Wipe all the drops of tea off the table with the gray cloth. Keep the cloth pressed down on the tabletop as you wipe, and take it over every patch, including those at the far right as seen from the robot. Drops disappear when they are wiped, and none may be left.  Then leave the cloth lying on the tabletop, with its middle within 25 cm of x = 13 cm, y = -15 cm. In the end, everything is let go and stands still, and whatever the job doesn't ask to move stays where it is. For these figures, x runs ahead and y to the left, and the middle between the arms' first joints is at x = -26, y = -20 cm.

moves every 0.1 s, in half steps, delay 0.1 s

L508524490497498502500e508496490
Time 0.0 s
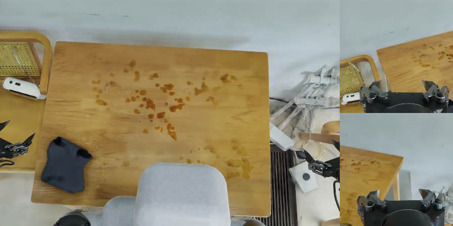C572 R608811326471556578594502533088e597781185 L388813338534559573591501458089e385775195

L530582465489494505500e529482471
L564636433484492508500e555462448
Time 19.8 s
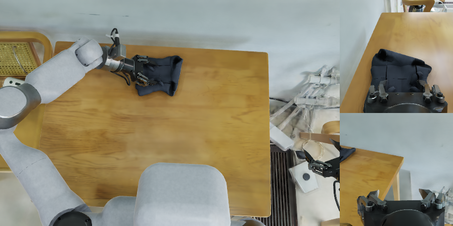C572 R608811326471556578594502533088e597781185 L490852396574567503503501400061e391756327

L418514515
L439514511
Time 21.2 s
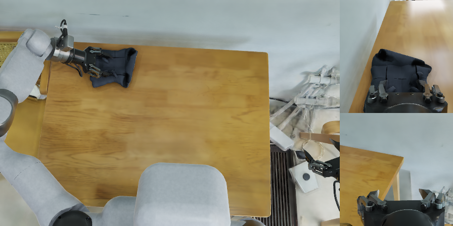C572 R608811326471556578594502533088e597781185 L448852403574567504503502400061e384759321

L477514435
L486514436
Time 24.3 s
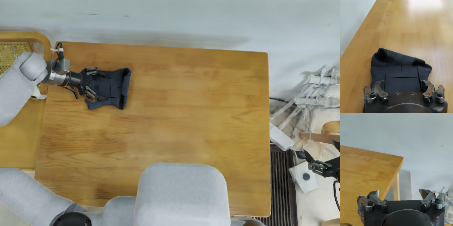C572 R608811326471556578594502533088e597781185 L447852382572569503504500400079e371754305

L483370506503502498508
L470370509
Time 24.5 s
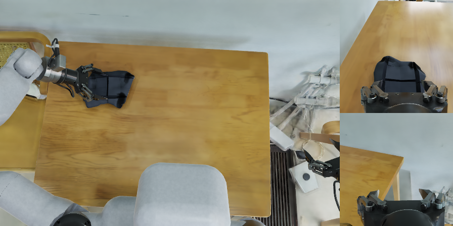C572 R608811326471556578594502533088e597781185 L445843382572569502504499400086e369751301

L477420509
L496464509
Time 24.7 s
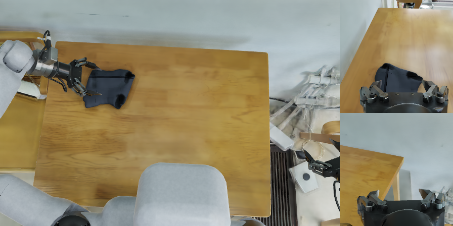C572 R608811326471556578594502533088e597781185 L441832382572569502504499400087e368748298

L506492499
L506492499
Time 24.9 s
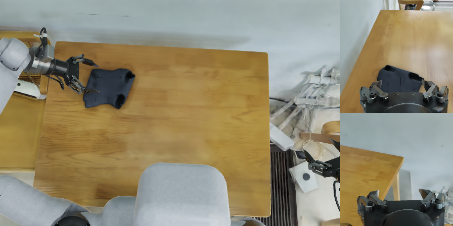C572 R608811326471556578594502533088e597781185 L441830383572569503504500400087e368748297

L506492499
L507492500
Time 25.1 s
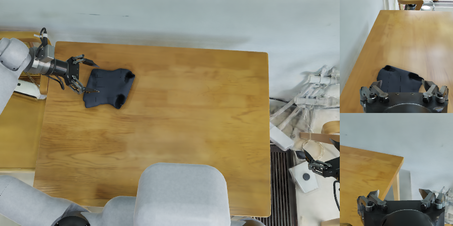C572 R608811326471556578594502533088e597781185 L441830383572569503504500400087e368748297

L505494501
L503494501
L503496501
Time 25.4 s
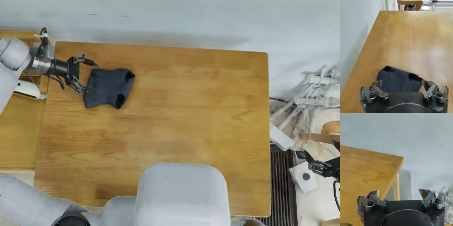C572 R608811326471556578594502533088e597781185 L441830383572569503504500400087e368748297

hold
hold
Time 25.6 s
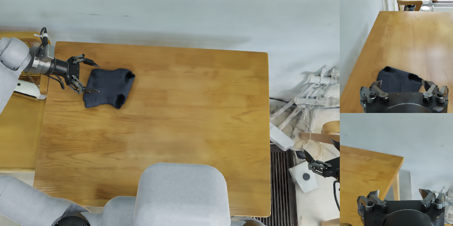C572 R608811326471556578594502533088e597781185 L441830383572569503503500400087e368748297

hold
hold
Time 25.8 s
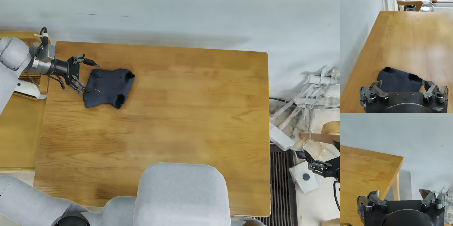C572 R608811326471556578594502533088e597781185 L441830383573569503503500400087e368748297

hold
hold
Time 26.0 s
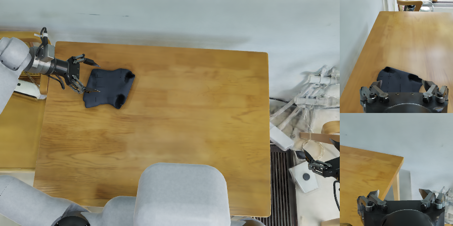C572 R608811326471556578594502533088e597781185 L441830383573569503503500400087e368748297

hold
hold
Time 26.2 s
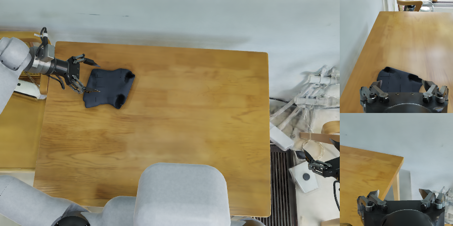C572 R608811326471556578594502533088e597781185 L441830383573569503503500400087e368748297

hold
hold
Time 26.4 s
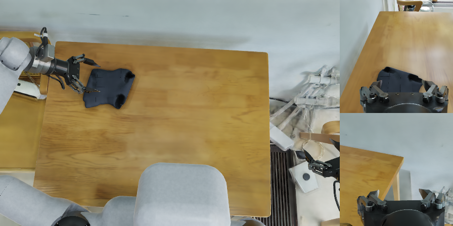C572 R608811326471556578594502533088e597781185 L441830383573569503503500400087e368748297

hold
hold
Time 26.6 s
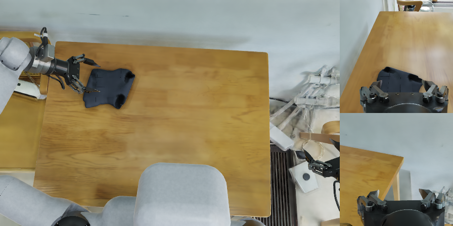C572 R608811326471556578594502533088e597781185 L441830383573569503503500400087e368748297

hold
hold
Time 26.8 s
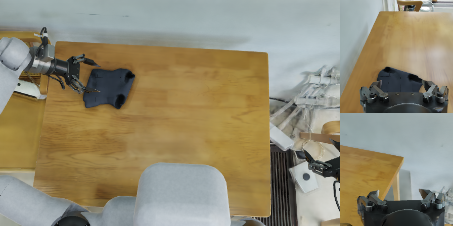C572 R608811326471556578594502533088e597781185 L441829383573569503503500400087e368748297

done
